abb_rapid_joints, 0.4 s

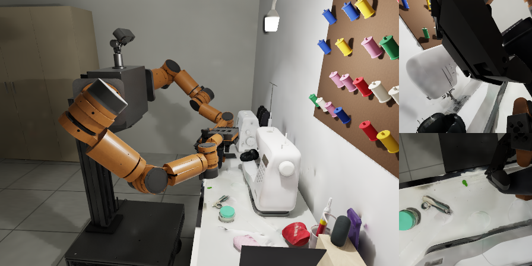R joints 135 -95 65 52 -80 26 -88, 436 -17 176, -12 10 -99, -80 -60 4, 51, tips -97 -74 149, -106 -128 152, -82 -147 153, -37 -90 42, -19 -109 35. L joints -138 -86 -67 29 -88 -84 20, 448 -26 119, 80 -55 -25, -54 -83 12, 23, tips -97 75 148, -104 122 142, -68 126 141, -37 91 43, -19 109 34. Camera 456 -1215 715, -10 93 -34, 99 10 0
T_ROB_R: MoveAbsJ [134.8,-95.3,64.7,51.6,-79.5,26.1,-88.3], vmax, fine, tool0;
T_ROB_R: g_MoveTo 51.2;
T_ROB_R: Set_thumb [-97.2,-74.4,148.6];
T_ROB_R: Set_index [-106.1,-128.0,152.5];
T_ROB_R: Set_middle [-81.5,-146.5,153.1];
T_ROB_R: Set_ring [-37.3,-90.3,42.4];
T_ROB_R: Set_little [-18.7,-109.0,35.1];
T_ROB_L: MoveAbsJ [-137.9,-86.5,-67.2,29.0,-88.2,-84.3,19.8], vmax, fine, tool0;
T_ROB_L: g_MoveTo 23.5;
T_ROB_L: Set_thumb [-97.3,74.8,148.4];
T_ROB_L: Set_index [-103.9,122.2,142.3];
T_ROB_L: Set_middle [-68.5,125.7,141.3];
T_ROB_L: Set_ring [-36.9,90.6,42.6];
T_ROB_L: Set_little [-18.8,109.2,34.1];

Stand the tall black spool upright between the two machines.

T_ROB_R: MoveAbsJ [134.6,-92.8,60.3,53.6,-76.1,23.8,-87.6], vmax, fine, tool0;
T_ROB_R: g_MoveTo 74.3;
T_ROB_R: Set_thumb [-96.8,-69.0,153.3];
T_ROB_R: Set_index [-119.5,-144.7,154.6];
T_ROB_R: Set_middle [-96.5,-165.9,153.5];
T_ROB_R: Set_ring [-37.8,-90.7,41.6];
T_ROB_R: Set_little [-18.9,-109.1,34.8];
T_ROB_L: MoveAbsJ [-137.9,-86.5,-67.2,29.0,-88.1,-84.3,19.8], vmax, fine, tool0;
T_ROB_L: g_MoveTo 20.3;
T_ROB_L: Set_thumb [-97.2,74.8,148.4];
T_ROB_L: Set_index [-103.9,122.2,142.0];
T_ROB_L: Set_middle [-68.5,125.6,140.9];
T_ROB_L: Set_ring [-36.9,90.7,42.7];
T_ROB_L: Set_little [-19.0,109.4,33.7];
